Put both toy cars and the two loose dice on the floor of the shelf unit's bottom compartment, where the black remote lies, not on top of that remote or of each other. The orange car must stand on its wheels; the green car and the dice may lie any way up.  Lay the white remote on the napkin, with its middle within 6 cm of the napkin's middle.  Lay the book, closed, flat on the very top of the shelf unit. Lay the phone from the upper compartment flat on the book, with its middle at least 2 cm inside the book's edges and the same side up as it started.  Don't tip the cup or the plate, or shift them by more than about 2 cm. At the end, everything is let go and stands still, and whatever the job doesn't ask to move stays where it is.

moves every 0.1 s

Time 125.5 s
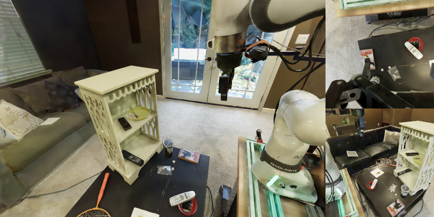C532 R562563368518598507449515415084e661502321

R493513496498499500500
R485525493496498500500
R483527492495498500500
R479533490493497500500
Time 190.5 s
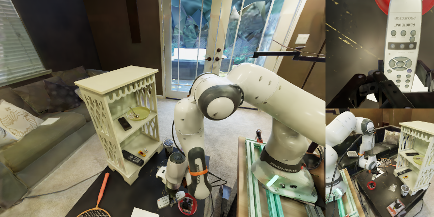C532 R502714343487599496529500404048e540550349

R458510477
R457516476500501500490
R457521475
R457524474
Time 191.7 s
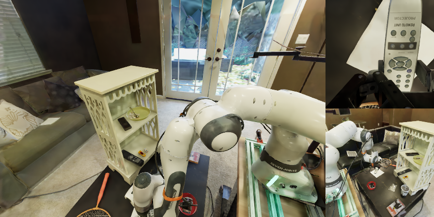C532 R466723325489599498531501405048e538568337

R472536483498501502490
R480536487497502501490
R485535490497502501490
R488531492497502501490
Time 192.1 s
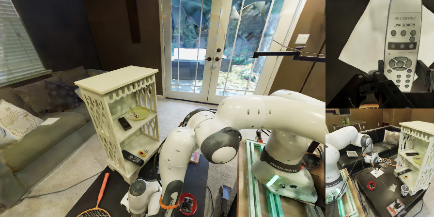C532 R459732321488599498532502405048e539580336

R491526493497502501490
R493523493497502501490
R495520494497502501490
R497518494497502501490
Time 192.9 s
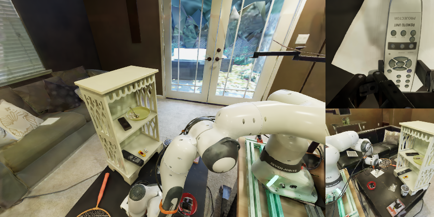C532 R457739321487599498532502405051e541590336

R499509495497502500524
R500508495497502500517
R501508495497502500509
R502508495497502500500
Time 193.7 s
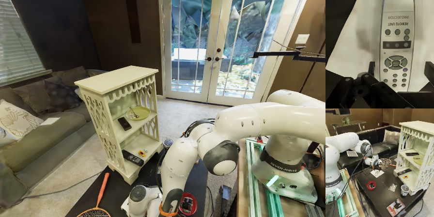C532 R458741319487599496529500404071e542593335

R498498501
R499498501
hold
hold
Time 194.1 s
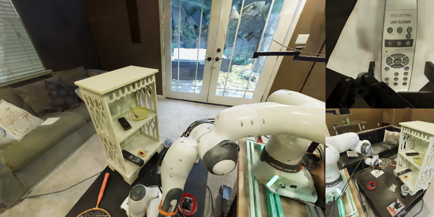C532 R457741320487599495530499405071e542593336

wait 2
R501483500
R501468500
R512449505500496498500
R524435510499493496500
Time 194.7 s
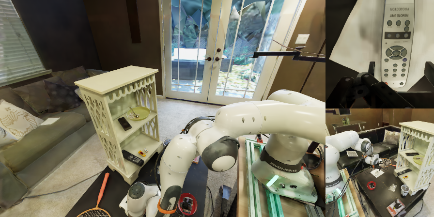C532 R456735319487599495531499405071e540587337

R540443516499489491500
R552455521498487487500
R555470521499487487500
R559480522498486486500
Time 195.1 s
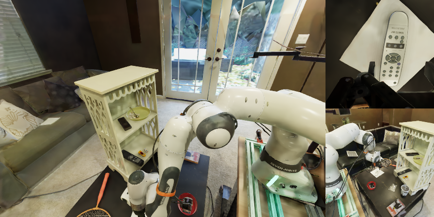C532 R463725324495600492540494408071e538572343

R559484521497485487500
R557486520497484488500
R555485521496484489500
R555484522495484490500
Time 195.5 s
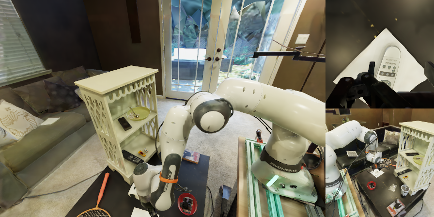C532 R479724330508599487553485416071e538566353

R555483522494484491500
R555483523493484494506
R556483523492483495506
R556483523492483496505
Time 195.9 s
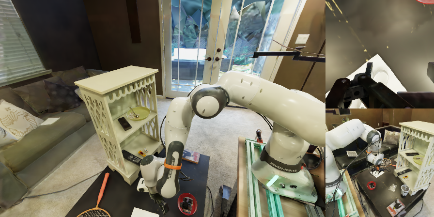C532 R491722336515597481562476426078e540562363

R543485516494488497500
R542485516494488499500
R543485516494487501500
R547485518493485502500
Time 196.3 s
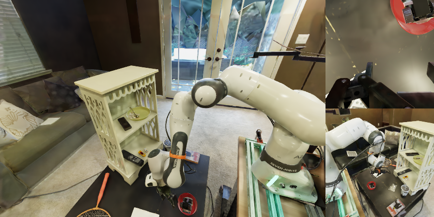C532 R502721341519595476571469436078e543559373

R548485520493485504500
R544486519493486505500
R539487516494488505500
R533487512495490505500
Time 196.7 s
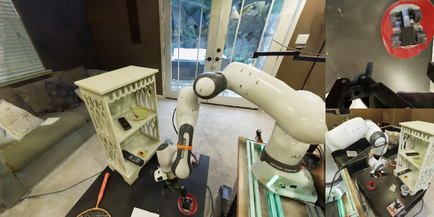C532 R514719347521593470579466449078e549557384

R525488509497492504500
R520489506498493504500
R517489505499494503500
R515490505499495503500
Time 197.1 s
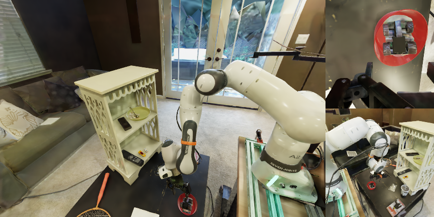C532 R520718349520592467584466457078e553555390

R514491505500496503500
R513491506500496503500
R513492506500496502500
R513492506500496502500
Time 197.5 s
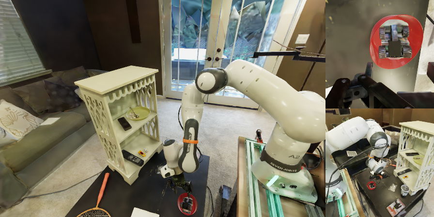C532 R523717350520592467586467460078e554555392

R510492505500497502500
R508492504
R506492503
R505493502
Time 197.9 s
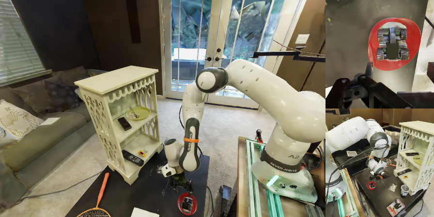C532 R524717351520592466586467462078e555555393

R504493502
R504494502
R503495502
R502498502
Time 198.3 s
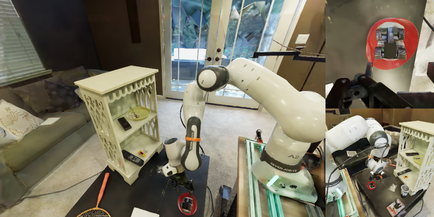C532 R525716351520592466588468464078e556553393

hold
hold
R500502501
R500502501
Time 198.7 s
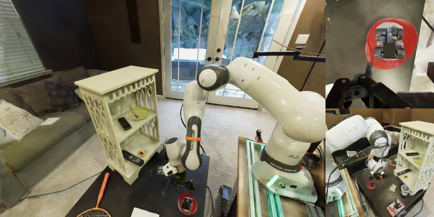C532 R525715351519592467587468462078e556552394

R500502501
R500502501
R499502500
R499502500
R499502499
R499502499
R499502499
R499502499
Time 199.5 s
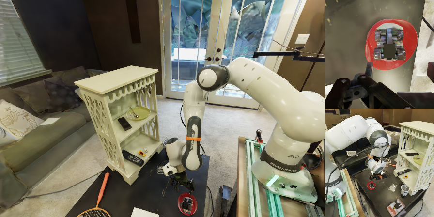C532 R526715351519592467587468462078e556552394

hold
hold
hold
hold
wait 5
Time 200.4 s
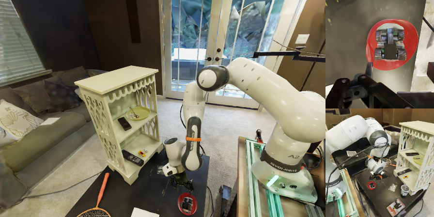C532 R525716351519592467587468462078e556553393

hold
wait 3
R502514497500499500505
R504528493500499500505
R504527493
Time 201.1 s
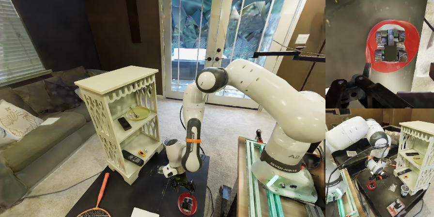C532 R526719351520592467587468463083e555555393

R505535490
R505540489500499500500
R503534491
R503534491
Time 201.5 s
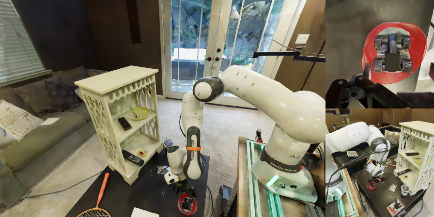C532 R528727348521592467587467463083e552563391

R502532491
R501523495
R499515497
R498507500
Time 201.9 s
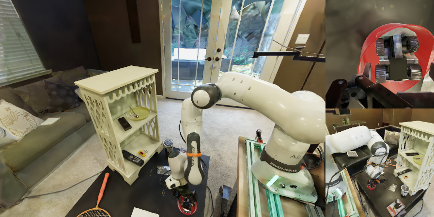C532 R530735345521592467587467464083e551571389

R497502502
R497500502
R498500502
R499500501501500501460
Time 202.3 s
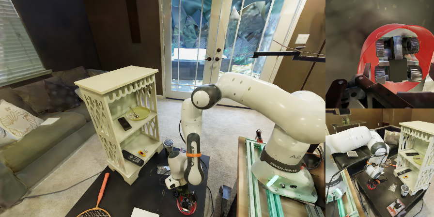C532 R529735345520592467587468464081e551571389

R500500501500500501460
R500500500500500500460
R501499499500500500460
R501499499500500500460
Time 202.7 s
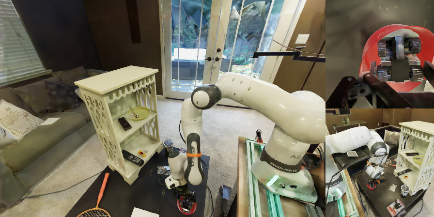C532 R529735346520593468588468463068e551571389

R501499499500499500460
R501499499500499500460
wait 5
R501499499
R502486500
R502474500
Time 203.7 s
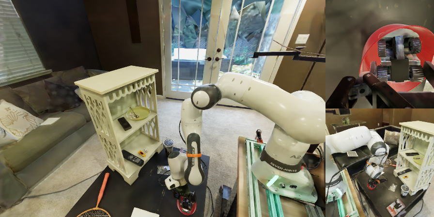C532 R529735345520593468588469464068e551570389

R502459501
R501447501
R501444501
R502446500
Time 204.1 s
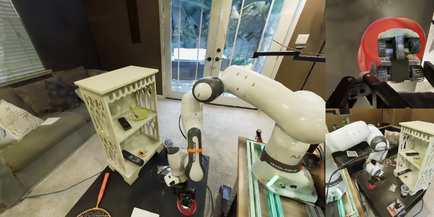C532 R527725345519593469589470465068e551562388

R505459500
R507472500
R507483500498502498490
R506488500498502498490
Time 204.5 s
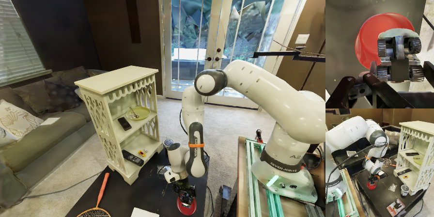C532 R528719346519593469589470464068e552555389

R504491500498502498490
R503492500
R502493501
R501496501
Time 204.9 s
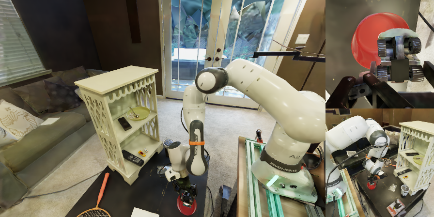C532 R529717346519593467587469463068e554554391

R500498500
hold
hold
hold
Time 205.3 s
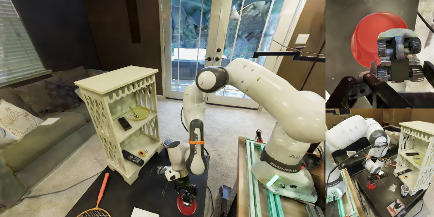C532 R529716345520592467588468464068e554553391

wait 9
R500502501
R500502501
R500502501
R500502501
hold
hold
hold
hold
R493499508502505500490
R488497516504510499490
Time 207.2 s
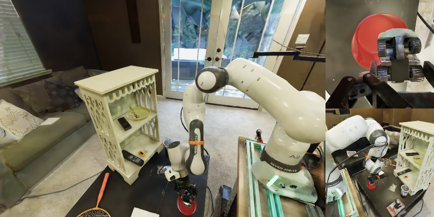C532 R528716346520593468587468462068e554553390

R483495526507516497490
R480492532510520495490
R479489534512522493490
R479487534514522491490
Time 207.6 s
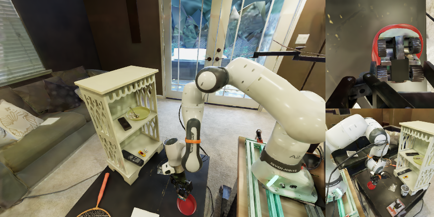C532 R523716355518595473576470443068e553551388

R480485533515522491490
R481485533515522491490
R482485532516522492490
R484486533516523493490
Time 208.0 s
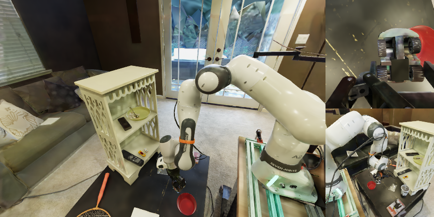C532 R516714365519597484559476423068e549547380

R485487533516523494490
R485488533516523495490
R486488532516523496490
R486488532517523497490
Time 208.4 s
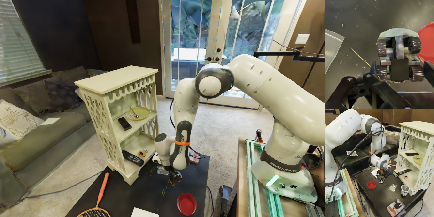C532 R509712375520598496540489409068e546545371

R486488532517523498490
R486488532517523499490
R486489531517523501490
R487489532516522503490
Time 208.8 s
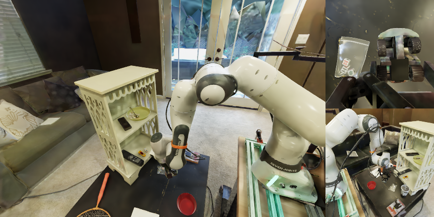C532 R503709384518598510519506402068e543545362

R487491532516522505490
R487493532516522507490
R486495532515522510490
R486498531515521512490
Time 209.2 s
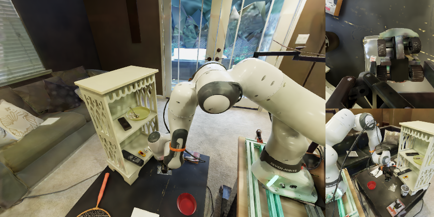C532 R498705393514596523497523403068e542545353

R487501532514521514490
R487502532513520515490
R487502532512520516490
R487502533511520517490
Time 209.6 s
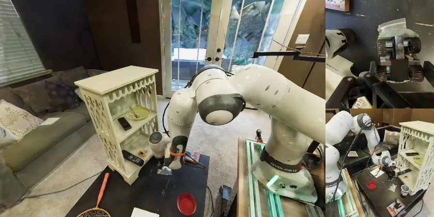C532 R492703401505594533474533409068e540548345

R488501533511520517490
R488501534510519518490
R489501533510519519490
R489501533509519519490
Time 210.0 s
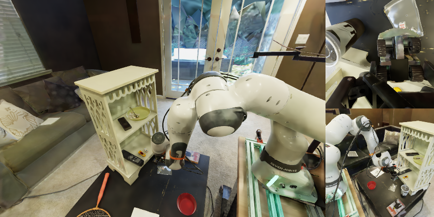C532 R486701409495591542451534420068e539553340

R490502533508519520490
R490502533507518521490
R490502535506518521490
R491502537505518521490
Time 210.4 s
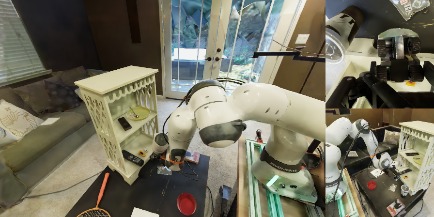C532 R482700415486587548433527431068e538559337

R488503543505517517490
R486504548504516514490
R486506547504513510490
R486510549503510507490
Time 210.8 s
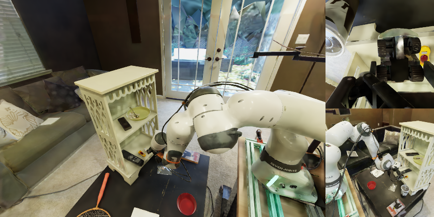C532 R475698426479581555419517444068e538567338

R488515552502508504490
R491517551501506501490
R491519553500505500490
R491519553499504499490
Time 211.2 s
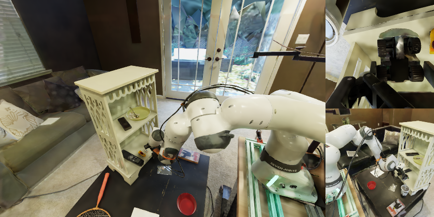C532 R470699436478580557416515447068e538573344

R492519550499503499490
R494522545
R496524538
R499525532500499497490
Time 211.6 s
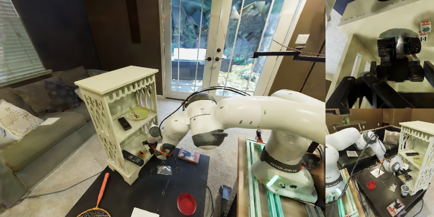C532 R465702448479580557414513450068e539580353

R501524528500499496490
R504521523500499496490
R506519520500499496490
R507518518500500497490
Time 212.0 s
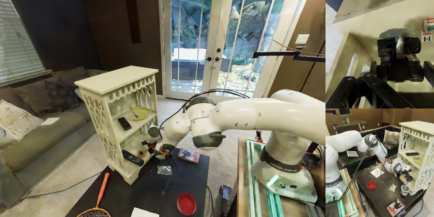C532 R462705451478579557415513449068e540585357

R509519517500500497490
R510519517500500497490
R510519517500501497490
R511518518500501497490
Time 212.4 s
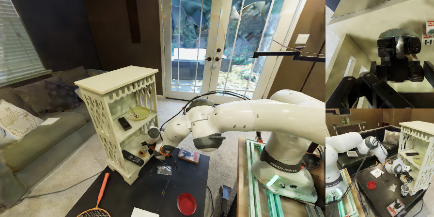C532 R461708452478579557416514448068e541588359

R511515517499502497517e507511518
R512513515499502498517e506507517
R512510515499502498517
R513509514499503498512
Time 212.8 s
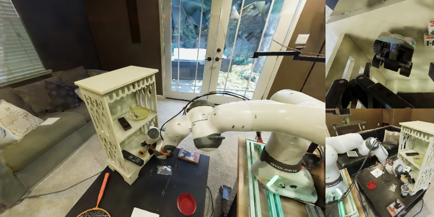C532 R461709453478579557416514447083e542590361

R513510512499503498500
R514510511499503498500
R512509509
R509507507
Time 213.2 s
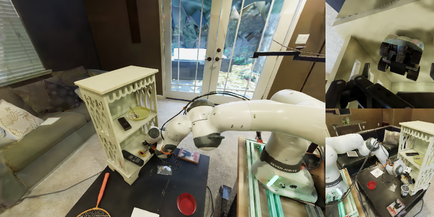C532 R464711456480580557415515449084e542591362

R504504503
hold
R498500497
R498499497
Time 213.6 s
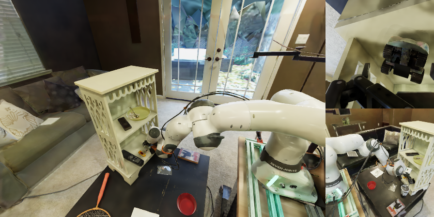C532 R464712457481580557415516450084e543592363

R500499498
hold
hold
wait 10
R499498499
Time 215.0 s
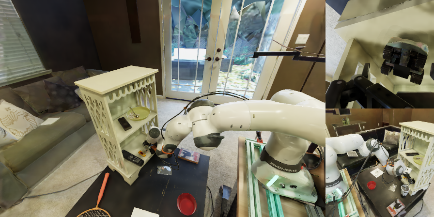C532 R464712456481580557415516450084e543591363

hold
hold
hold
hold
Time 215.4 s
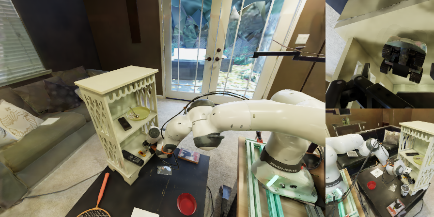C532 R464712456481580557415516450084e542591362

hold
R503490492
R505479485
R510473473
R514470464
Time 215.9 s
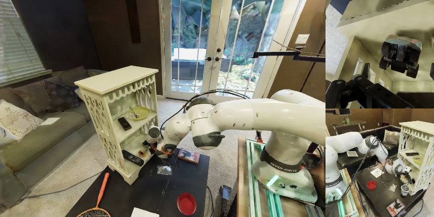C532 R465708454481580557415516450084e541587360

R518473463
R523478460499500500500
R527481460
R529482460499500500500
